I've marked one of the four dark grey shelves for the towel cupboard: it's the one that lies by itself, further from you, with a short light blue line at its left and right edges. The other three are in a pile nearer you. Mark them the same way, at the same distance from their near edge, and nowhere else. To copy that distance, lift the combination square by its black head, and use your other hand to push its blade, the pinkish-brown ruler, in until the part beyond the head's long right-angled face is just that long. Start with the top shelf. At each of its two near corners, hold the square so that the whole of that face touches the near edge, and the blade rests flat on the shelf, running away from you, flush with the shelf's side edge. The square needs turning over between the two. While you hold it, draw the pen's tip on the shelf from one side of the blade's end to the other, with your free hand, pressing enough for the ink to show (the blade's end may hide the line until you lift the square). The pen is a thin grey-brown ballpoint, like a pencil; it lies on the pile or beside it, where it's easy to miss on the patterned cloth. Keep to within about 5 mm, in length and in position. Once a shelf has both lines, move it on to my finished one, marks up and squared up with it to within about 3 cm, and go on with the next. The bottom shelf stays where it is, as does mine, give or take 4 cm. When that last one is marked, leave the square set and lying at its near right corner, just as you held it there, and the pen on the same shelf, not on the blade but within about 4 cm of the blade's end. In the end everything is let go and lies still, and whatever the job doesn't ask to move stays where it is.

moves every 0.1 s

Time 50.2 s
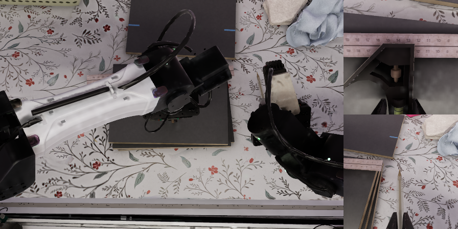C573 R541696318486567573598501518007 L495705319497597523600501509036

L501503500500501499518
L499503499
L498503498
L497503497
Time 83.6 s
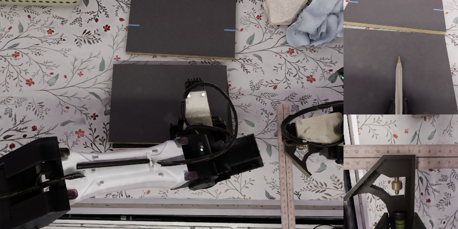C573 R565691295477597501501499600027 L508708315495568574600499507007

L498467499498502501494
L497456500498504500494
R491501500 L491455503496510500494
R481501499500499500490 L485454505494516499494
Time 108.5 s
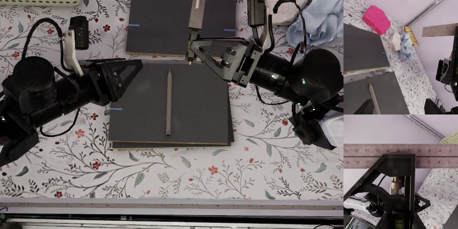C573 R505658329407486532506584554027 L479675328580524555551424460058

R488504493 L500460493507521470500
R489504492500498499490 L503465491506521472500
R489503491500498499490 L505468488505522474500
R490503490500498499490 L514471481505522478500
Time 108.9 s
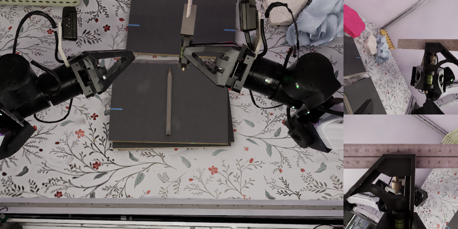C573 R502658326406486530504584554027 L479667328590502544525414454058

R490504491500498499490 L519474477506520483500
R492504493 L518479478506516488500
R493504495500499499490 L518482482506513492500
R495504496 L519486484505511494500
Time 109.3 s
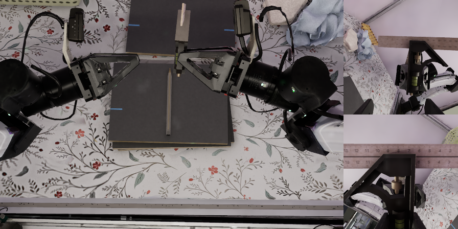C573 R500658324405486527503584554027 L483664324594492534510413452058

R495504497 L518489487505509496500
R495504497500500499490 L517490491505507497500
R495504497 L515491492505506497500
R496504498 L514491494505506498500
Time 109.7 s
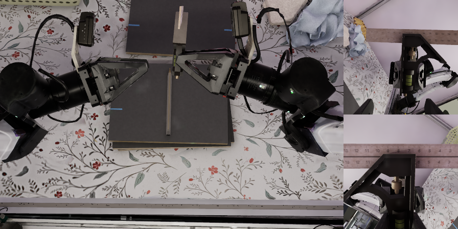C573 R500658323405486527502584554027 L487663321595491529507413451058

R496504498500500499490 L513493495504505498500
R496504498 L513493495504505498500
R496504498 L512494496504505498500
R496504498 L509496498503504499500
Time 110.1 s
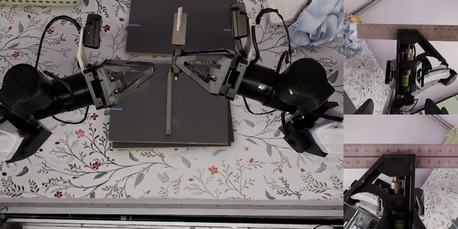C573 R499658322405486526502584554027 L489662319596490527505413450058

R497504499 L507495500504503499500
R497503500 L506495500504503498500
R498503500 L505495500504503498500
R498503500 L505495500504503498500
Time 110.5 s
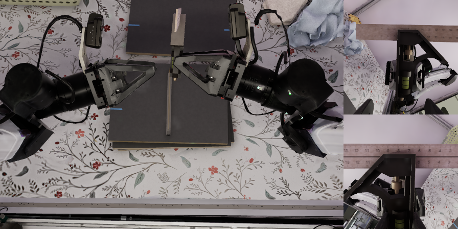C573 R499658322405486526503584554027 L490662319596490527505414450058

R499503500 L504495500503503499500
L503495499503502499500
L501496498
hold
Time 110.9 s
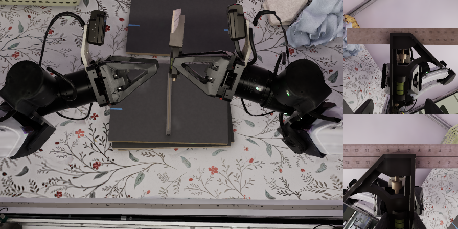C573 R499659322405487527503584554027 L491661320596488525503415448058

hold
hold
L500502500
L500502500
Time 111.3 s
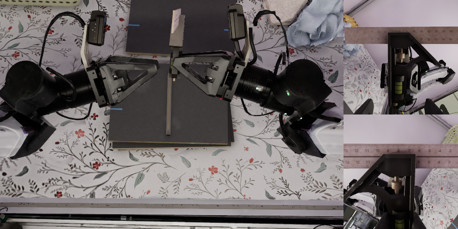C573 R499659322405487527503584554027 L491661319596488524502415447058

hold
L500502500
L500502501
L500502500
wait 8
R497499496500498500490 L502501497499502501500
R495499493 L504501493499503501500
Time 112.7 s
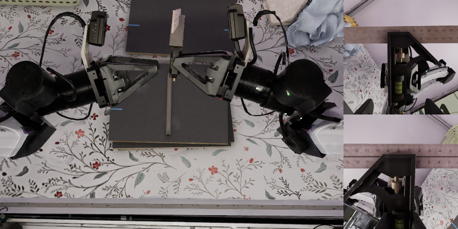C573 R499659322405487527503584554027 L491661319596488524502415447058

R493499491500497500490 L506502491499504502500
R492499489500496500490 L506501491499505502500
R493499490500496500490 L505500492499504502500
R494499491500497500490 L505499493500504501500
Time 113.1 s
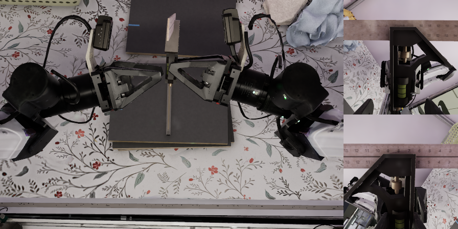C573 R497659320404487525502584554027 L493662317597490521502414448058

R494499491500497500490 L506497493500504501500
R494499491500496500490 L506496492501504501500
R495499493 L504496495501503501500
R497499496 L502494498
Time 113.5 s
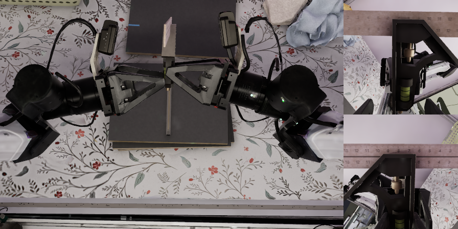C573 R496659318404487523501584554027 L494663315598492518502414449058

R497499497 L501492500
R497499497 L501492500
R497499497 L501491500
R498499497 L501490500
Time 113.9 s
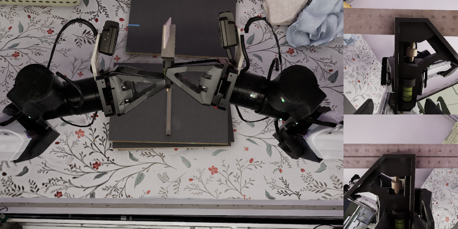C573 R496659317403486522500584554027 L494664314598492517502414449058

R498500498 L501491500
L500492500
L499494500
L499495500
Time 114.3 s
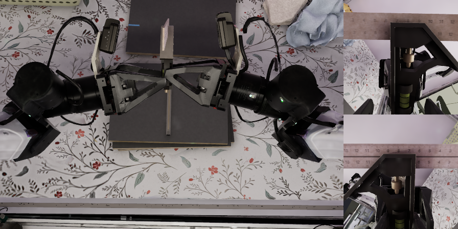C573 R495659317403486521500584554027 L494662314598492517501414448058

L499496500
hold
hold
hold
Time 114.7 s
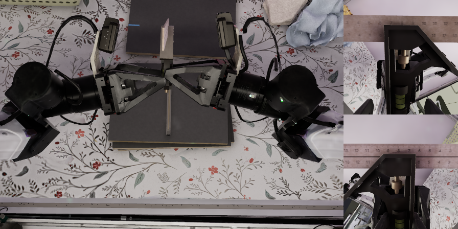C573 R495659317403486521500584554027 L494661314598491516501415448058

hold
L500501501500500500460
L500501501500500500460
L500501501500500500460
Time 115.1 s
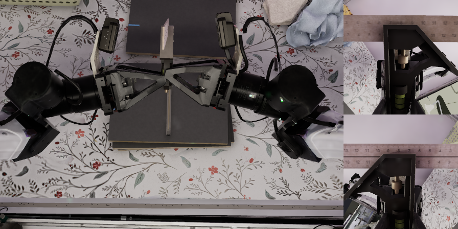C573 R495659317403487521500584554027 L494661314598491516501415448026

L500501500500500500475
L500501500500500500475
L500501500500500500475
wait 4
R500500500500501500529
R500500500500501500529
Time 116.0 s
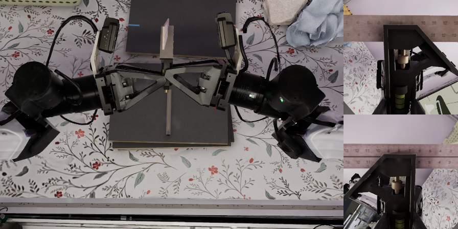C573 R495658317403485521499584555041 L494662314598492516502414448026

R500500500500501500526
R501507501498501498500 L500496500
R502508501498501497500 L500495500
R501508501498501497500 L500495500
R501508501498501497500 L499495500
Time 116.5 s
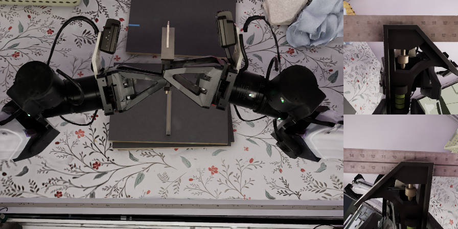C573 R495657317403484521498583556055 L495663314598493516502414449026

R509507510498503497500 L492495511502496498490
R516507520498506497500 L484495522502493498490
R521508526498509496500 L477497526503493500490
R524509530498511494500 L471499528504493503490
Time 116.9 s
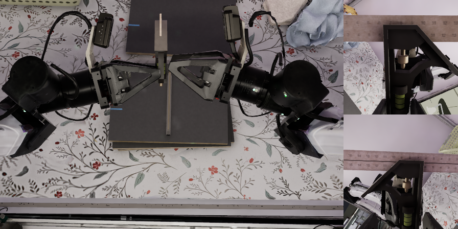C573 R498658322404486526502584555055 L491663319598493521505414449026

R516513520498512489473 L471503515508499509490
R507517509498512484473 L473509499511506515490
R501522503497513480483 L474509486513511519490
R498527500497513478500 L474508479514515520490
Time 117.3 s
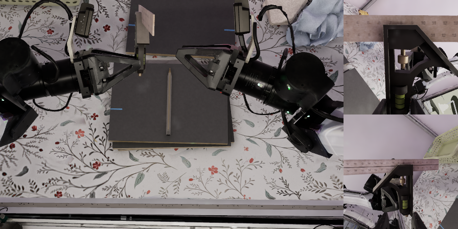C573 R500659325407496537518582554028 L482666323598505520515419443026

R498531501496514476500 L474511477514516521490
R499532504496515475500 L475516478513517522490
R500528506497515475500 L475517479512517523490
R500524506498515476500 L474517477511517523490
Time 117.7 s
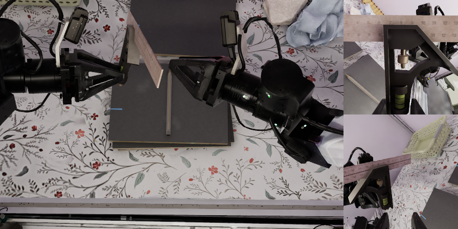C573 R498667324414517548542577548028 L475670320597524511524432431026

R502523505498515476500 L472517474510517523490
R503525505497515476500 L470518471509518523490
R504524504497515476500 L470518469508519523490
R504524504498515476500 L469517469507518522490
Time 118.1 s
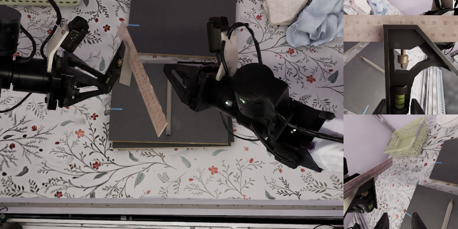C573 R496671324425533558562567541028 L468675317590544503529447420026

R504527504497516475500 L468517469507517522490
R504532504497516474500 L467518469506517523490
R505538504496516473500 L466517469506516523490
R507541503495516473500 L466515470505516523490
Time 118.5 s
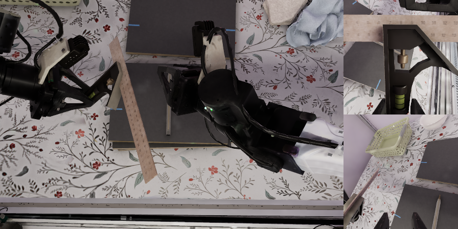C573 R494674324441546566578553533028 L460681313577564498527464411026

R509539503495516473500 L467515469505516522490
R509535502495517473500 L467514468504515522490
R510534502496517474500 L467512468504515522490
R511534501496517474500 L467509469504515522490
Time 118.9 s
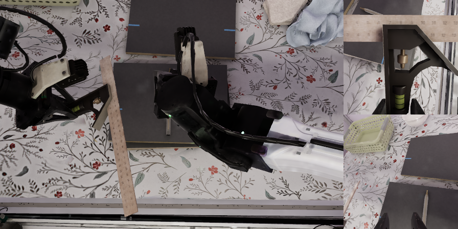C573 R492680325460557572591536522028 L451687309560580497522480405026

R513537500496518473500 L467508469505514522490
R514537500496518473500 L468509469504514522490
R515540499496517473500 L469509467504514521490
R518541498496516474500 L470512467502513521490
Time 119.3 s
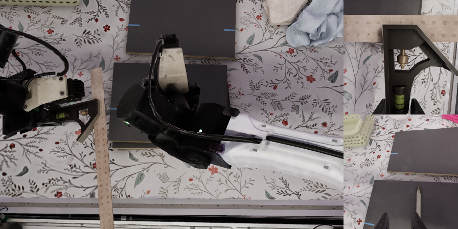C573 R490687325481564574598518510028 L444688307543590503512497401026

R520537498497514478500 L473513467498510518490
R520532498498511483500 L475514467495507516490
R519526498499508488500 L478513469494505513490
R516521499500506492500 L480511470493504511490
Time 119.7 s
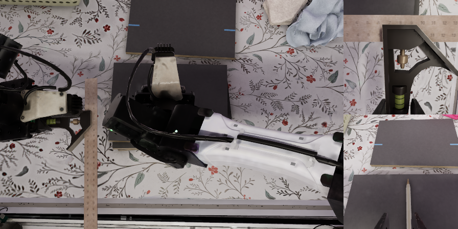C573 R492695324494567574600506502028 L439691305531595506505505400026

R512519500500504493500 L482509470493504509490
R511521500500504493500 L484508471492504509490
R510523500500503493500 L484508471492503508490
R510525499500503494500 L485509470492503508490
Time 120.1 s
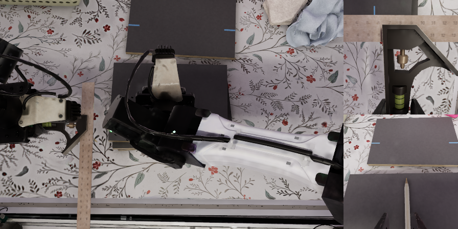C573 R493697324496567574600505501028 L437692304526596508502508400026

R510523499500503494500 L485509470492503508490
R510520499500503494500 L487507471491502507490
R511520499500503494500 L489506473491501505490
R512519499500503494500 L489506474490501505490
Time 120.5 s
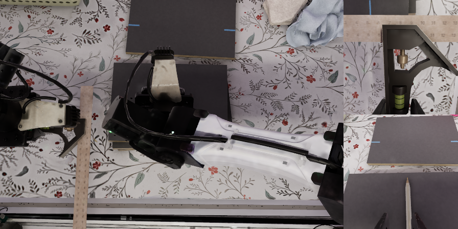C573 R492698325496567574600505501028 L436692303524597509500509400026

R512517499500503494500 L490506474490500504490
R512517498500503494500 L490505474489500504490
R513517498500503494500 L491505475490500503490
R512516498500503494500 L492503479491500503490
